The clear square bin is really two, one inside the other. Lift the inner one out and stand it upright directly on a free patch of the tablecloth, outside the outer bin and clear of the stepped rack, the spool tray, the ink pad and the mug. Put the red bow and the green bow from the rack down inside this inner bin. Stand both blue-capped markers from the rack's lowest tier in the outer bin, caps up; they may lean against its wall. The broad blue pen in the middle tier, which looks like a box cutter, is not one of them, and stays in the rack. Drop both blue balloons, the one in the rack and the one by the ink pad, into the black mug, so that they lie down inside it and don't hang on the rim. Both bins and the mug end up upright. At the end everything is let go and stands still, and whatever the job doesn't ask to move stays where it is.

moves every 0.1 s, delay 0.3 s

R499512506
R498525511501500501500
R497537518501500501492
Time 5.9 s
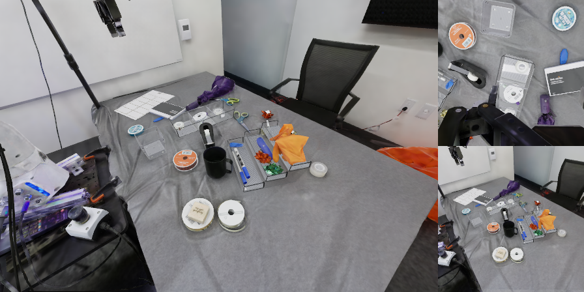C542 R409524422509599494434511574088e327449333

R496545522502500501492
R495547524502501502494
R494547525502501502496
R494546525502501502495
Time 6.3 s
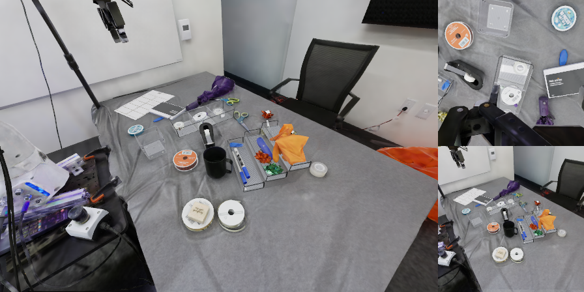C542 R409532424509599494433511573080e330449335

R494545525502501502500
R496533519502502501500
R496533519502502501495
R496534520503502501495
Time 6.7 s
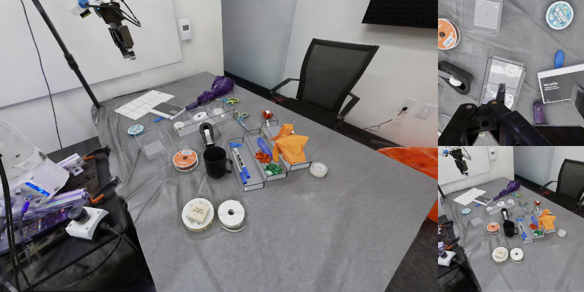C542 R407546431507600494432509573075e335448340

R495539523503501501500
R496531518
R496534519502501501495
R497535520502501501495
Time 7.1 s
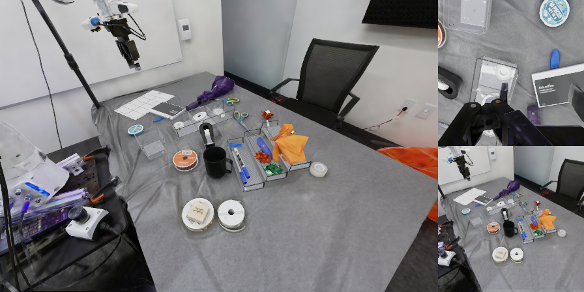C542 R407556435506600496433507574070e340448345

R496540522
R497532518
R498534518501501500495
R499536520501501500495
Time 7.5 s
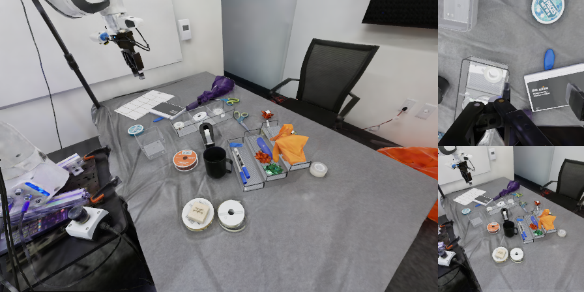C542 R405566440504600497433505574065e345449350

R499540522
R499531519
R499533521501501501500
R500534523
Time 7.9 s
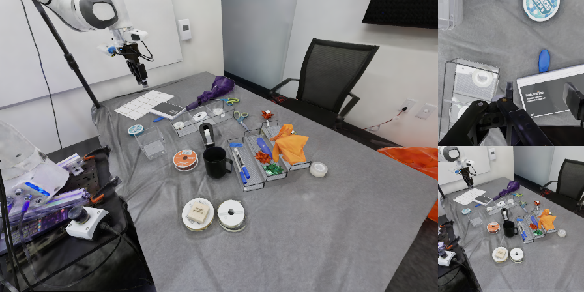C542 R404577445502600498433503574060e351451356

R501539525
R501531521
R501535520501500500492
R502537520502500500492
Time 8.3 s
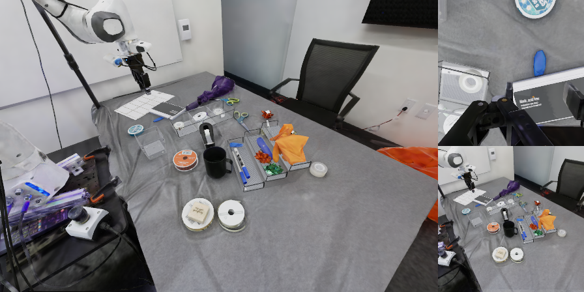C542 R403587449501600498433502574060e357454363

R502542520502501500495
R503534516
R503535514
R505532512
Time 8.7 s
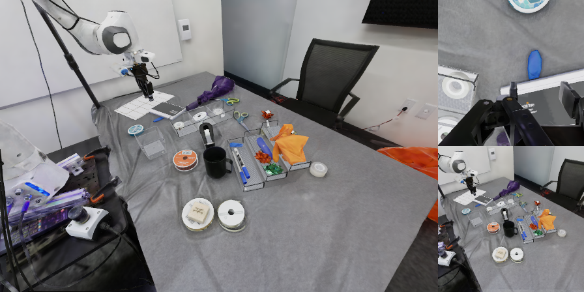C542 R401598453500600499433501574052e363459369

R505530511
R505528510
R505523509
R505519508
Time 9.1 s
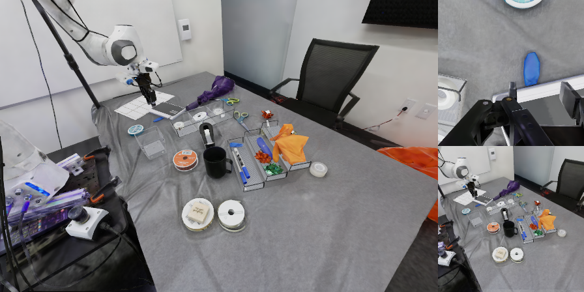C542 R401608455499600499433500574053e369463375

R505515507
R505512506
R505511506
R505510505
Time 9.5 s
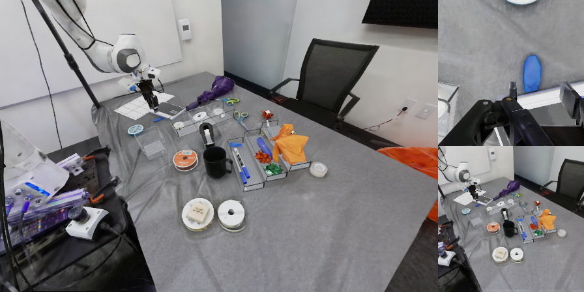C542 R401615456499600499433500574053e371467379

R505510505
R505510505
R504507505
R504504505
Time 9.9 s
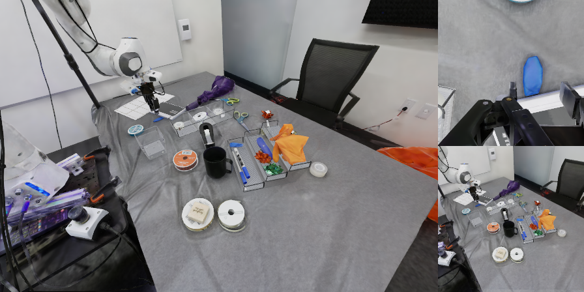C542 R401618456499600499433500574053e373469380

R504502504
R505500504
R505500504
R504500503
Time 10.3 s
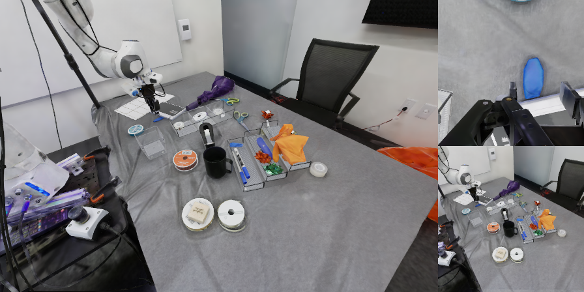C542 R401619456499600499433500574053e373470381

R502501502
hold
hold
hold
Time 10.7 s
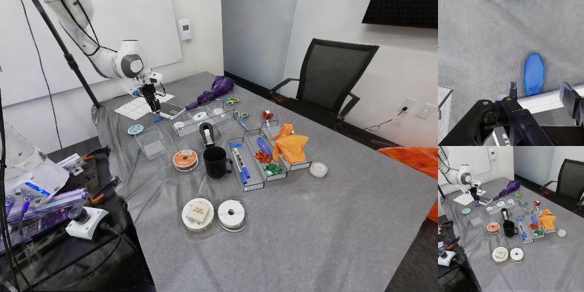C542 R402619457500600500433500575053e373470382

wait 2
R500502501
R500505501
R500507502
R500509502
R501510503
R501508502
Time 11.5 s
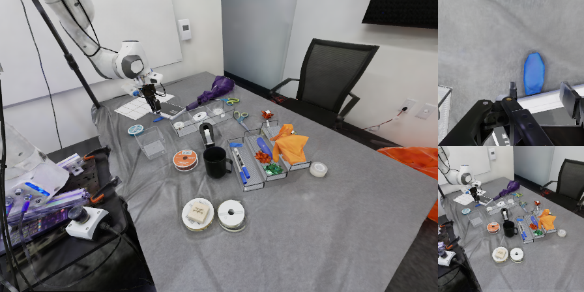C542 R402620457500600500433500575053e373471383

R501509502
R500509502
R500507502
R500508501
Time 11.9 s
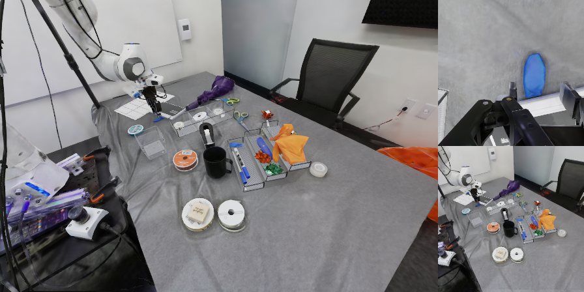C542 R402623458500600500433500575053e374472384

R500508501
R500509501
R500510501
R500510501
